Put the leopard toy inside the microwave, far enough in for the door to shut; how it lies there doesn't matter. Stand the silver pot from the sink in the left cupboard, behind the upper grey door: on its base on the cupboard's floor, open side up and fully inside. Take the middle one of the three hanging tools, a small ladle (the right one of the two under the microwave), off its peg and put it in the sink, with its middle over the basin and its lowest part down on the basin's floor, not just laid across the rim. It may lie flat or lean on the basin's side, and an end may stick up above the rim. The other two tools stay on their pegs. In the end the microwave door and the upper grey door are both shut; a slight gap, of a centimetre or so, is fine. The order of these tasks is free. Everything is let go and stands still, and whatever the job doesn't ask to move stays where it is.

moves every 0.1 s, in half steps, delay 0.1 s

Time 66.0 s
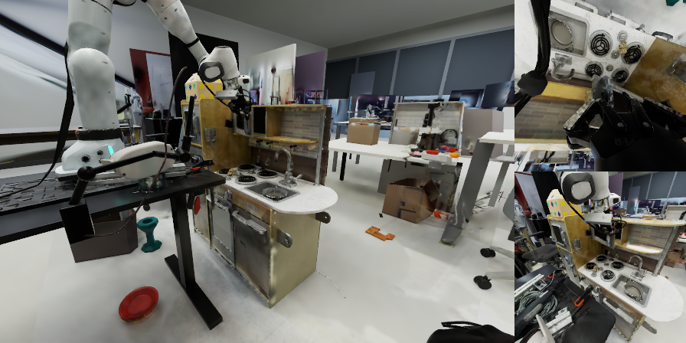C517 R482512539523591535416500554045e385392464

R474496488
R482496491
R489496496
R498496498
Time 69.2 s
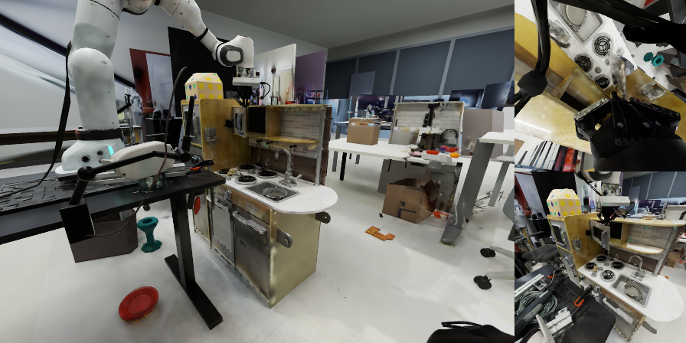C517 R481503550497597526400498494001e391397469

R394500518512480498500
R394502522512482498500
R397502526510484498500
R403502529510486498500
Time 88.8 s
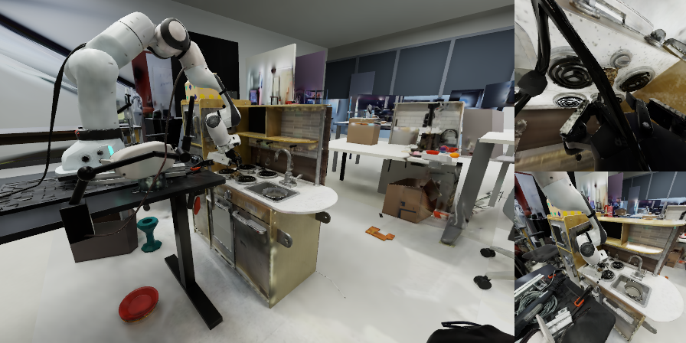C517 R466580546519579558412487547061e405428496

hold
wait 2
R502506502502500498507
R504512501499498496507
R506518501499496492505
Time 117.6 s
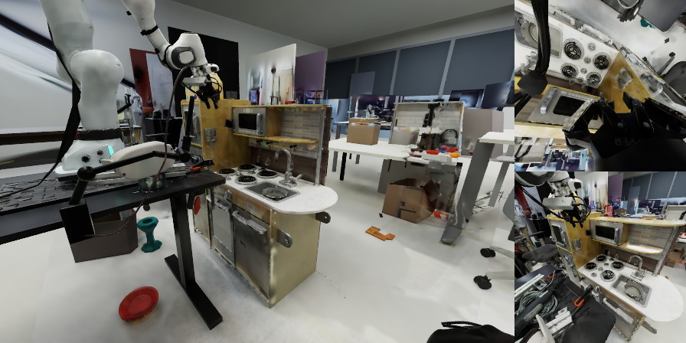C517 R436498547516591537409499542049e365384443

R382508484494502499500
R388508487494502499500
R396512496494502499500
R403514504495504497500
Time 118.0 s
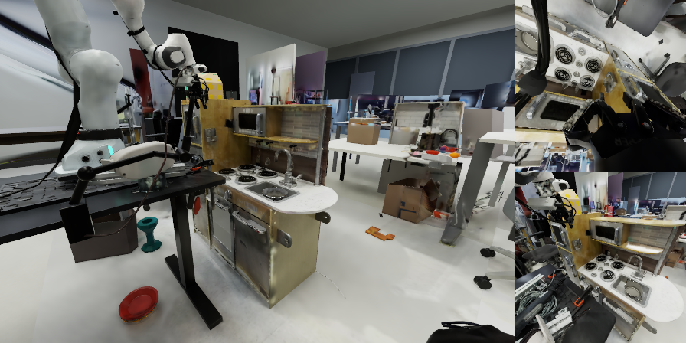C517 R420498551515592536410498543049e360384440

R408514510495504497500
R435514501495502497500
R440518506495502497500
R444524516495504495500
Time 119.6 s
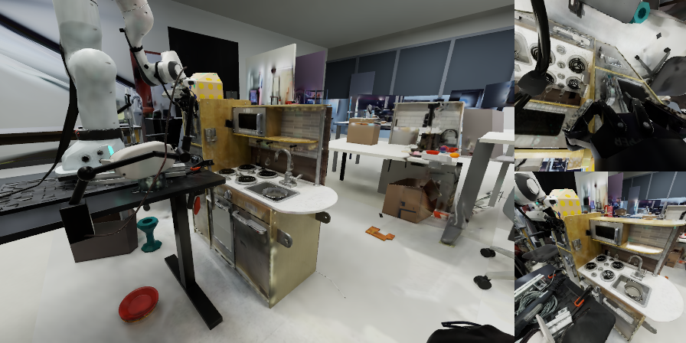C517 R403511572517592534413498549049e366387460

R501520492
R502522489
R502524489
R502520487
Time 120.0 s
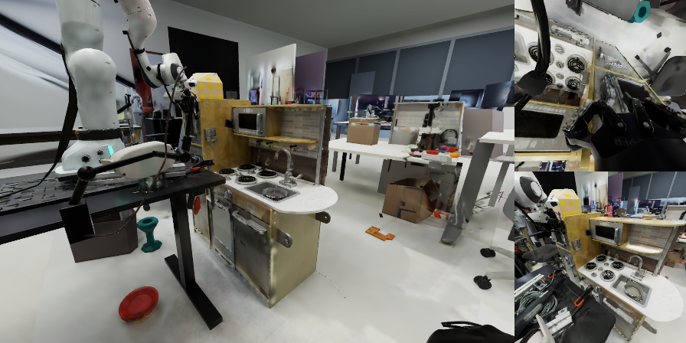C517 R403513573517592534413498549049e368388462

R504514485
R504510485497498496460
R503506483497498496460
R503506481497498496460
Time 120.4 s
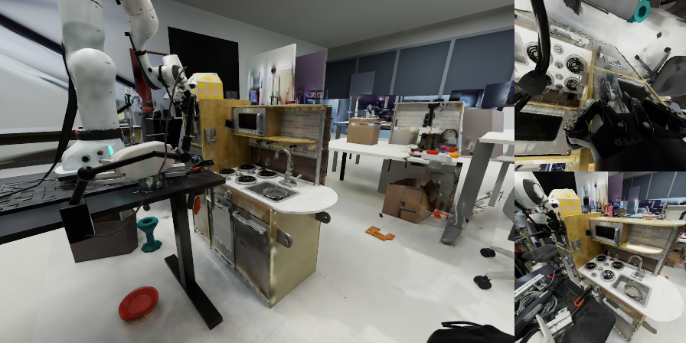C517 R403515574517593534413498549041e370388464

R499506482497496496464
R491504485497496496474
R488504488497496496477
R488504488497496496477
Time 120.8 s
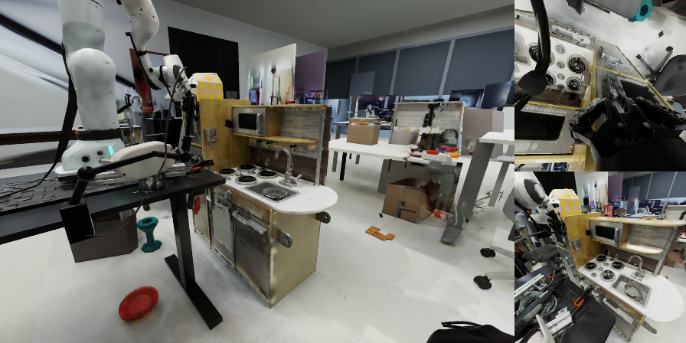C517 R405515573518592534413499550024e370388463

R488504488498496498477
R490504488498494498490
R490504488498494498490
R490504488498494498490
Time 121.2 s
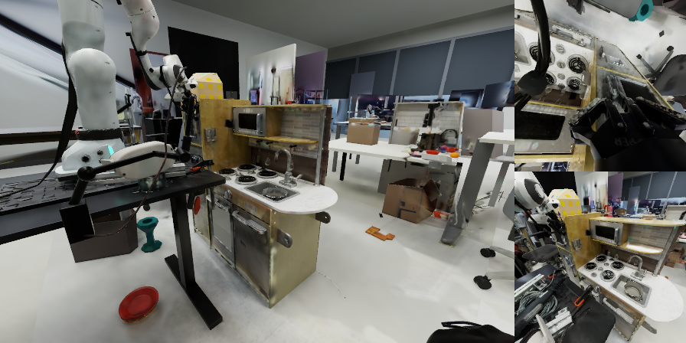C517 R405515573518592534413499550024e370388463

R490504488498494498490
R490504488498494498490
R490504488498494498490
R490504488498494498490
R490504488498494498490
R490504488496494499490
R490504488496494499490
R490504488496494499490
R490504488496494499490
R463504474496494499490
R436504458496494499490
R434504459
R415504456
R405504457
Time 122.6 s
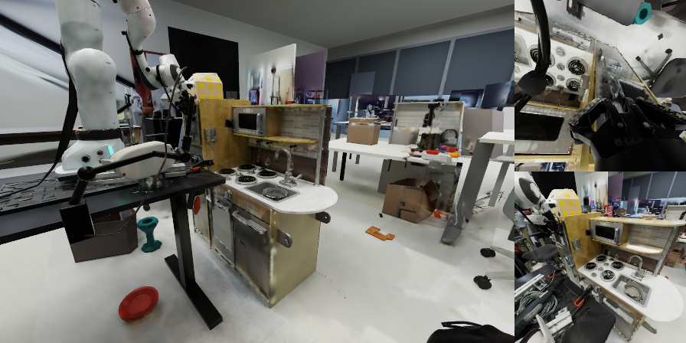C517 R400515570518592534413500549025e367387461

R417502466
R408502471
R401500477
R420500485
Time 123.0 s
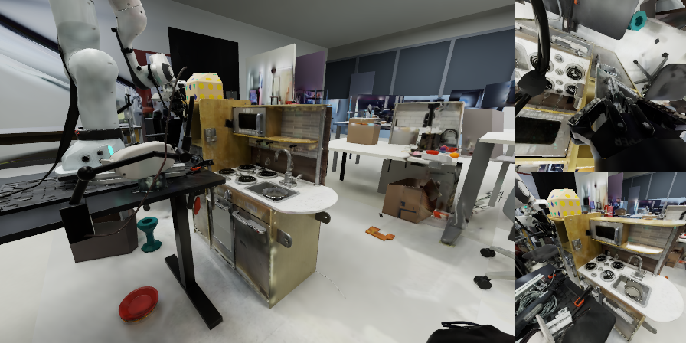C517 R390516565518593533413500548026e362386457

R436498493
R451498500
R465498506500498500520
R471496507500496498521
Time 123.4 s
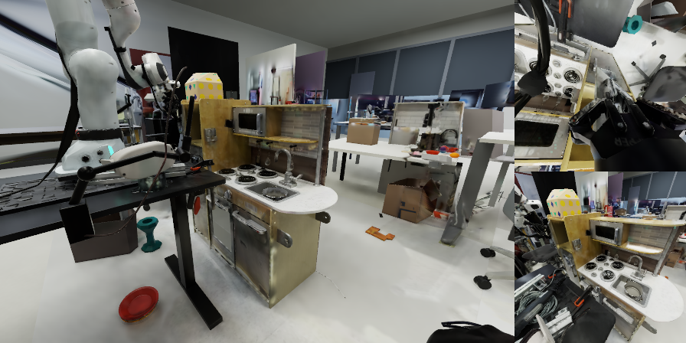C517 R383516562518593533413500549024e359385454

R473496509500496498521
R487496506500500500512
R503494506
R509494507502506500500
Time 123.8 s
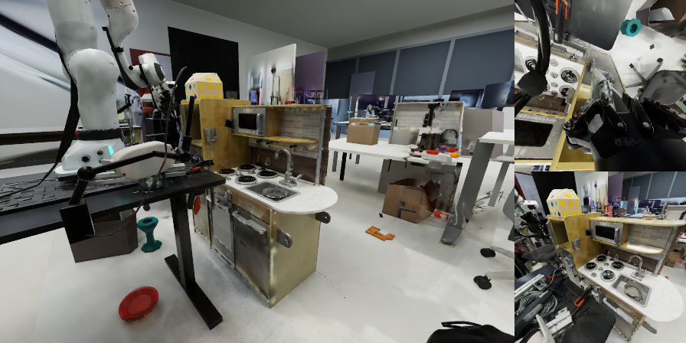C517 R378516562517593533411501545045e359385454

R509492507502506500500
R509492507
R509494507
R509494505
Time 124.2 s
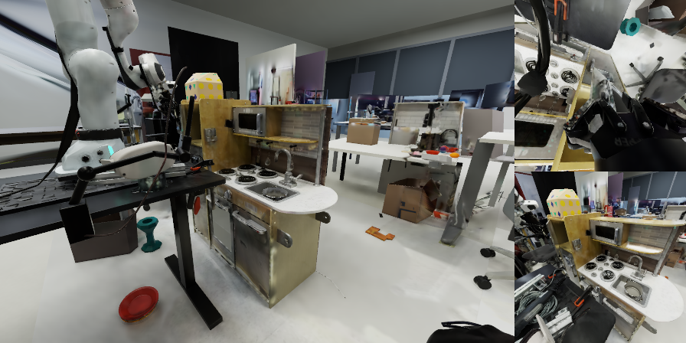C517 R379516563518593533412500547045e359385454

R505496503
hold
R495458497496496501500
R491420493492492503500
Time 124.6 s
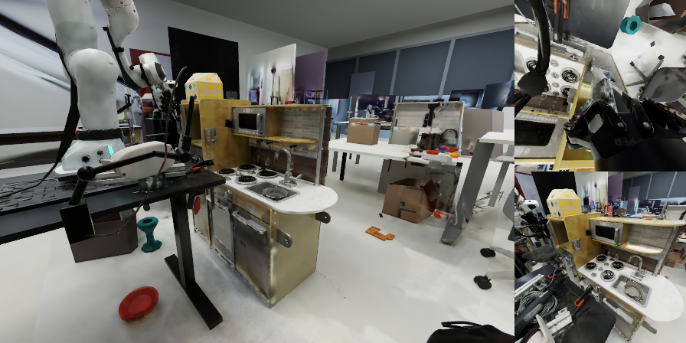C517 R379516563518593533412500548045e358385453

R484382489489488504500
R475356486489484506500
R473348482489482506500
R474356476487480508500
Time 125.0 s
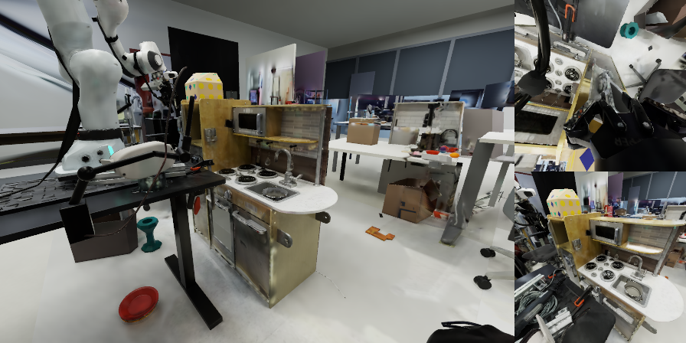C517 R379501563517594529411502545045e353384444

R493388483488476510460
R513414494488472512460
R541458511488466512460
R559490526488462512469
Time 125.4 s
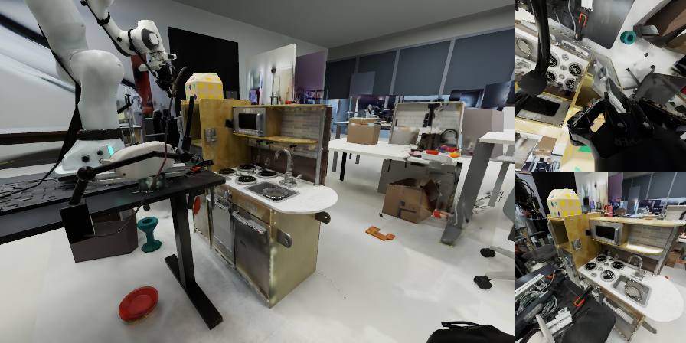C517 R380481561514596526407504537027e350385433

R559512535490464512479
R562524544490464512488
R565526548490462512500
R563524548490464512500
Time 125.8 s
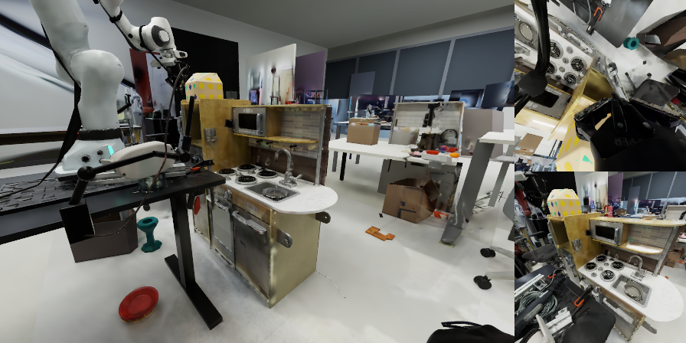C517 R391479565510597524402505522001e354384438

R545542537490460512500
R525562528490454510500
R505588519492464510500
R496604513495476509500
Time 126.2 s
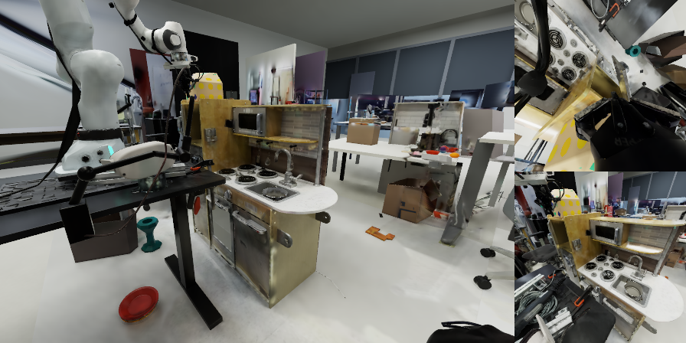C517 R399484569505598521400504504001e360384447

R492598514499486508500
R494576511501492508500
R493554507503494506500
R463532506501488506500
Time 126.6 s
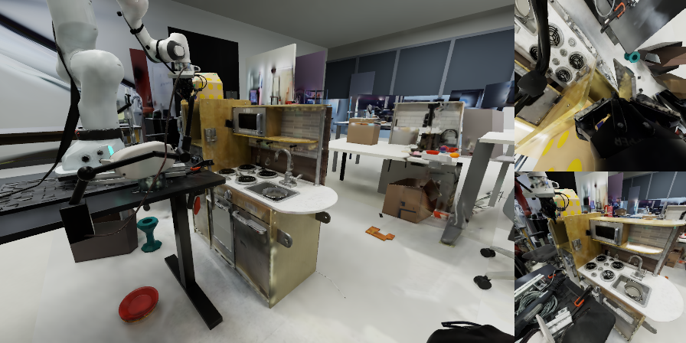C517 R400495570502598517400503498001e363385454

R432518508499482504500
R404514508497476505500
R416514504497480505500
R415512502495478505500
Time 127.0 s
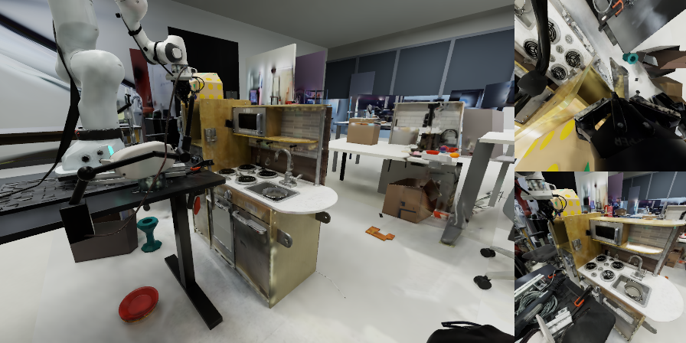C517 R392496572501599517400503491001e362385455

R415510502495476505500
R404510506495472505500
R422508505495478505500
R420506516495474505500
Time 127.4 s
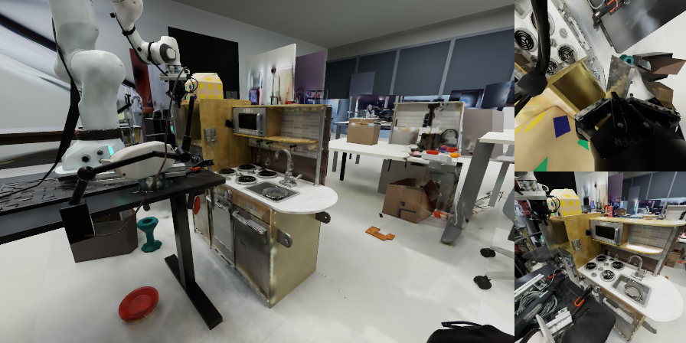C517 R381497573500599516402503482001e361385455

R419504524497470505500
R414504533497466505500
R428508529497472505500
R436512531495474505500
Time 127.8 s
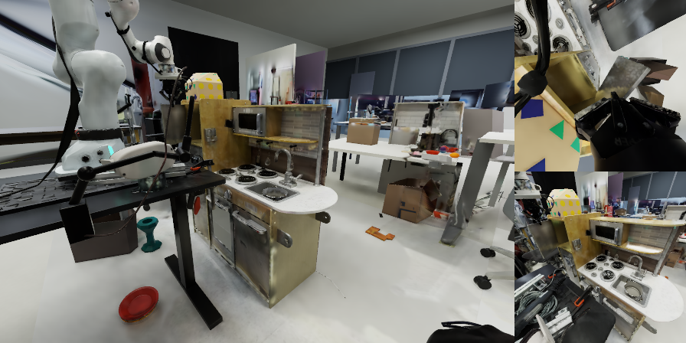C517 R371495576498599515405503470001e360386456

R447514532495478505500
R453514532495480505500
R458514529497480505500
R462516527497482505500
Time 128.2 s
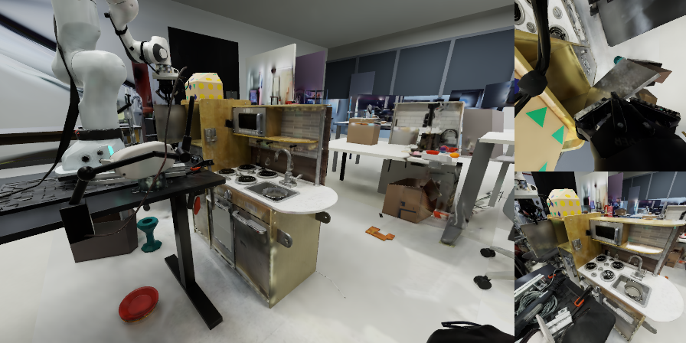C517 R364495580497599515407503462001e360386459

R467516522497484505500
R470514517497486505500
R472514517496486503500
R472514515496488503500
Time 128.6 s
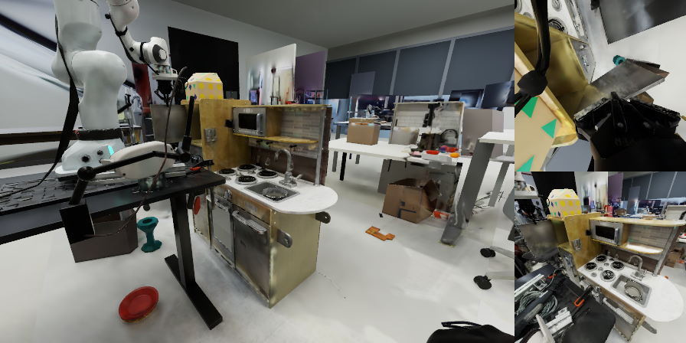C517 R361495583496599515409502458001e360387462

R472514515496488503500
R478514512496488503500
R483514509496490503500
R487514504496492503500
